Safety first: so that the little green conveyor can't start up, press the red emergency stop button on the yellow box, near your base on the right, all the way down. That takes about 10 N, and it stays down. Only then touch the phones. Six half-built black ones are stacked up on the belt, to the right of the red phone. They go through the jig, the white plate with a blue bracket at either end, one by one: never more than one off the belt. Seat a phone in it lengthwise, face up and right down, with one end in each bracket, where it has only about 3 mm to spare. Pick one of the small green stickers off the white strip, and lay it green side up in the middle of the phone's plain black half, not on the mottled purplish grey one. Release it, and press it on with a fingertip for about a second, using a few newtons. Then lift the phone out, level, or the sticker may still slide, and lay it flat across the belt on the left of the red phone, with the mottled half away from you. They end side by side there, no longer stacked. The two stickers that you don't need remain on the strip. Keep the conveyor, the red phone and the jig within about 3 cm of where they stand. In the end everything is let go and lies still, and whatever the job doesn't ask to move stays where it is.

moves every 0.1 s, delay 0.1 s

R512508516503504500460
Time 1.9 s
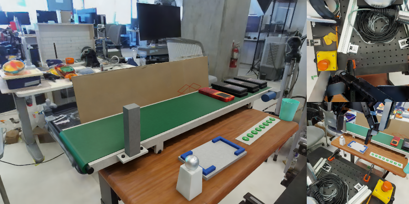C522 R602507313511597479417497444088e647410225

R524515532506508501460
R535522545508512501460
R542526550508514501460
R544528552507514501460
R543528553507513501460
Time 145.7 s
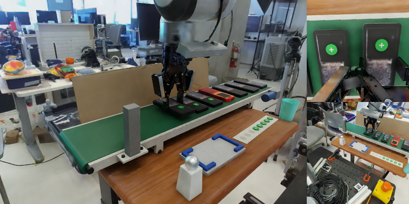C522 R517560381500600498421498438053e580429306

R497507508503498500490
R497506508503498500490
R496504508503498500490
R495503507503499500490
R494502507503499500490
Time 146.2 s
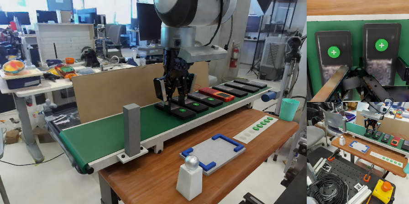C522 R518562381500600497422498438053e580430307

R493502506503499500490
R493502505503499500490
R494502505503499500490
R495502505503499500490
R496502504
R498501502
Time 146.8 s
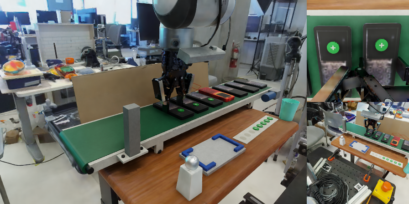C522 R517562383500600499423499436053e580431307

hold
hold
hold
hold
hold
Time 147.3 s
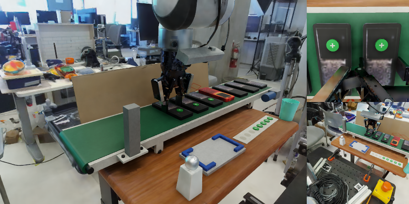C522 R516562383500600500422500437053e580431307

hold
R501500499500500500514
R501499499500500500511
R501499499500500500511
hold
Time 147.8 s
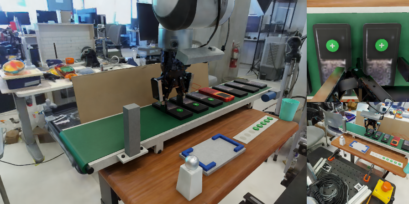C522 R516562383500600500422500437065e580431307

R501483499
R500467499
R516461511
R532461521
R551471532499501499500
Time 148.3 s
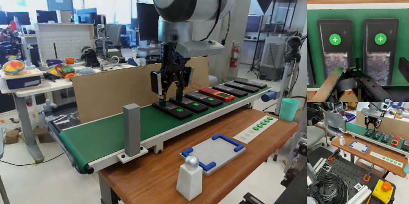C522 R517555386499600502421500438064e582429307

R562482539
R567491540
R566495539497498499500
R562496538497498499500
R558495539497498499500
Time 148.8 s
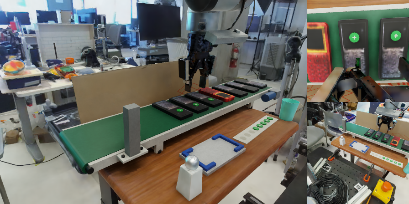C522 R541552403500600502419501441064e591428312

R555496541497498500500
R554498543497497500500
R553499544497497501500
R553500545497498501500
R548509542497498501500
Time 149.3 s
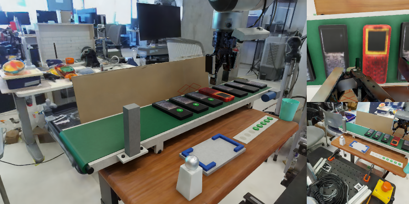C522 R565551420501600502419502442064e598431318

R543517540498498502500
R525523527498497502500
R509525515498497502500
R497522507498497502500
R491517504498497502500
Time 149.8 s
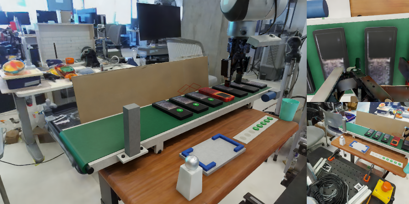C522 R578559428502600501418502442064e602437325

R491512504499497502500
R492508505500497502500
R493504504500497502500
R494501504500497503500
R494499504500497503500
